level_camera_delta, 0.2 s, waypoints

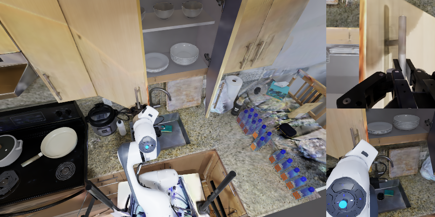R -138 729 625, -22 36 91, -97 2 -24, 12. Camera 1596, 0 77 63, 100 0 0

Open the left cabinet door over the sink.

R444494437502498502488
